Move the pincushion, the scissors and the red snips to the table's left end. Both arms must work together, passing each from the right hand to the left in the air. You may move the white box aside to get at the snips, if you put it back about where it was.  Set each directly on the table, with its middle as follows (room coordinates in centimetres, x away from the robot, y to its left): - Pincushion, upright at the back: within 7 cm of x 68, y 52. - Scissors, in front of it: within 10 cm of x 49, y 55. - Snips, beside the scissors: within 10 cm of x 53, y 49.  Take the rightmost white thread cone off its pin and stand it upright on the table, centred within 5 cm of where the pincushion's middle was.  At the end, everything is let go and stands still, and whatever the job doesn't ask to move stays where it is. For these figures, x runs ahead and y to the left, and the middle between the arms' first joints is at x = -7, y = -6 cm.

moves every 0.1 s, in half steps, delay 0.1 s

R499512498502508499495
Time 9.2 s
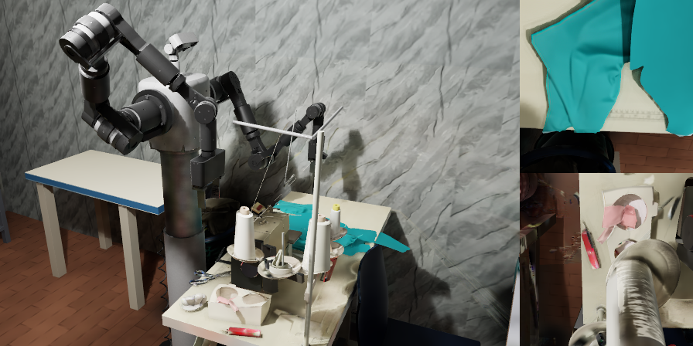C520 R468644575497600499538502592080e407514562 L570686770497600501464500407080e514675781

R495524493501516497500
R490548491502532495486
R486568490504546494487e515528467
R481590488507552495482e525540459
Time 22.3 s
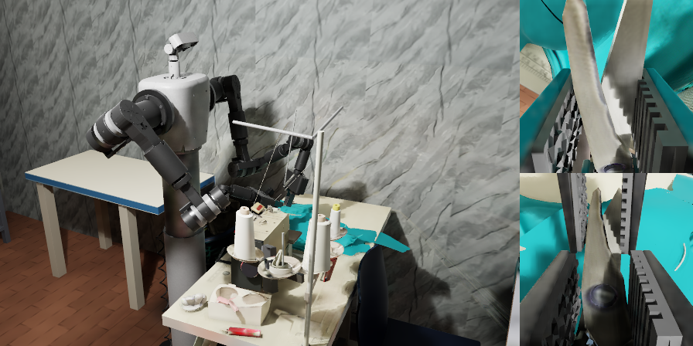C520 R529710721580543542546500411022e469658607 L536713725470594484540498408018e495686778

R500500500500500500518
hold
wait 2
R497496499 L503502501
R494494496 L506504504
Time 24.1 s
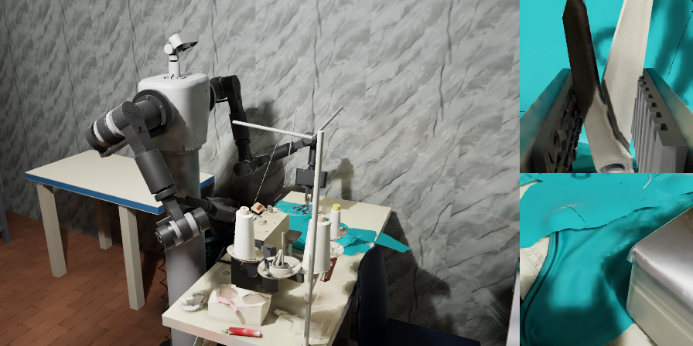C520 R485712693581542541544501410078e453666583 L565722758491595469597501475018e494688792

R446532375 L547518583502434499490
R448530376 L545516582500434500490
R447526372 L545516583500432500490
R444524371 L544516586500432500490
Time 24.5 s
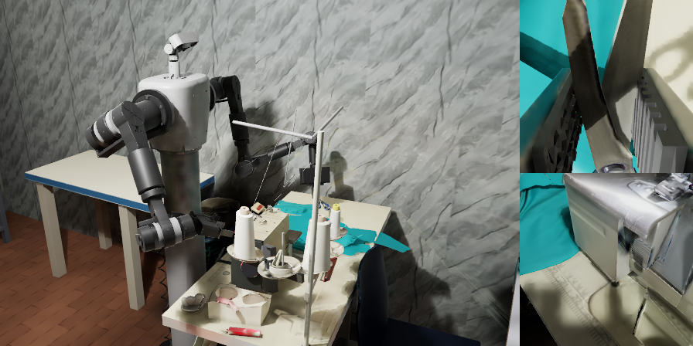C520 R473718669581542541545501411079e444661563 L576726776508595469597500526018e491689792

R446520375 L543516582499436498490
R445516373 L544516584499434498490
R444514371 L539518584497436499490
R444512371496498499500 L538520580497438497490
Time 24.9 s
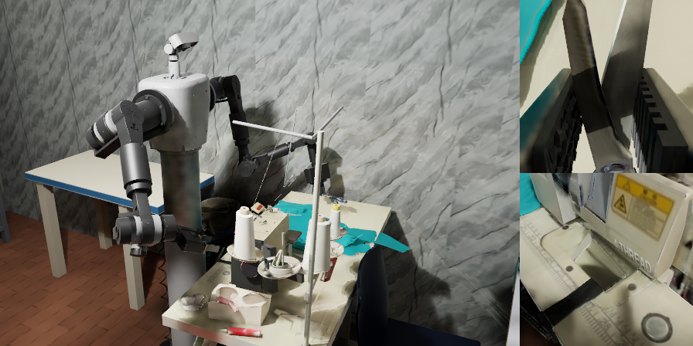C520 R461720644581542541545502411079e435651545 L585729795523595477572499570018e490689790

R445510373 L530532564499450498490
R445508373 L521542546499466498490
R443510372 L511550526498480501490
R443510372 L502554512498492501490
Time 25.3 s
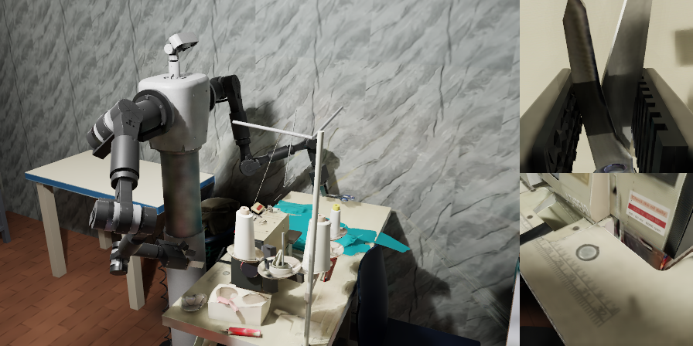C520 R449722619581542542546501411079e425637532 L591737807531594485545499589018e490688789

R444508376 L499544504
R445508378498498501500 L498532501
R458514396 L498518501
R474518416 L498510501
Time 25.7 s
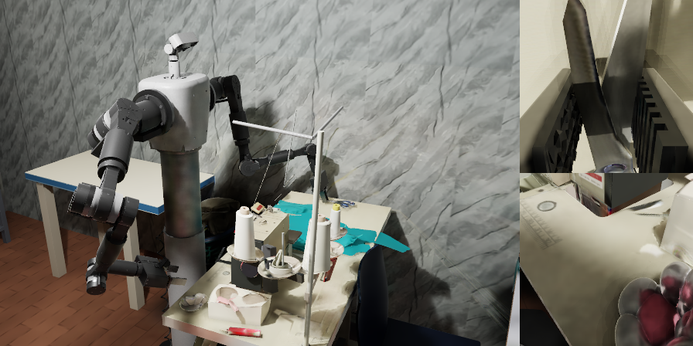C520 R438724594580542543547501411079e416627525 L592745808531594485543500590018e489689789

R492522450
R508524476
R512518498
R512514504
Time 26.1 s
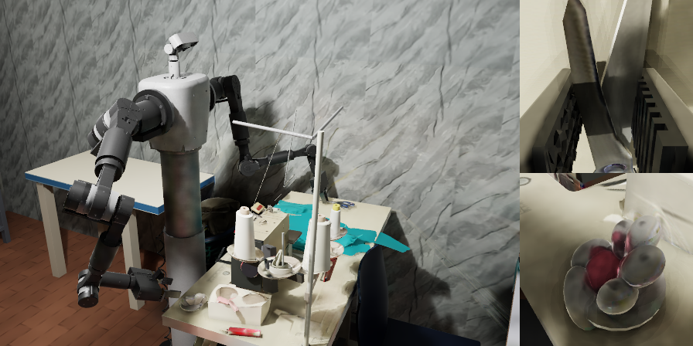C520 R436728585580542542547500412079e414626524 L592745808531594485543500590018e488689789

R508508504
R503502503
hold
hold
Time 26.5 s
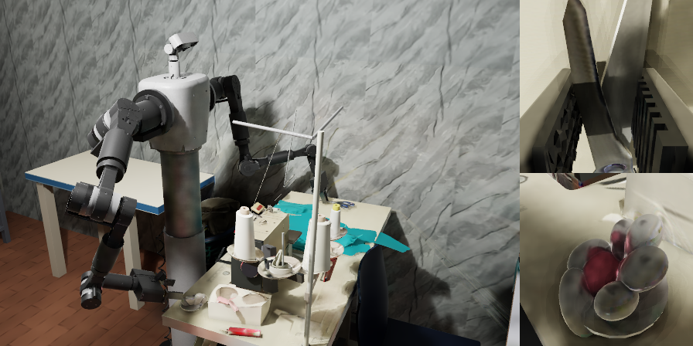C520 R438729585580542542547500412079e415627525 L592745808531594485543500590018e488689789

R507508502 L500498500500500500524
R515516505 L500500500500500500524
R528530511500496500500 L500500500500500500515
R538542516
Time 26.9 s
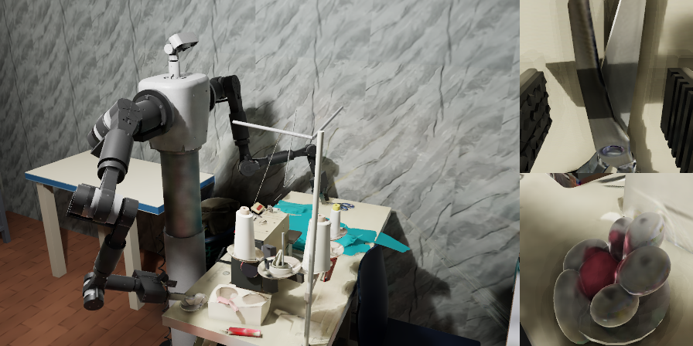C520 R440732586580542543547500412079e417629526 L592745808532594485543500590042e488689789

R539542520500496500500 L498492501
R531542521 L496488501
R521534516 L489468504
R513530512 L484448508
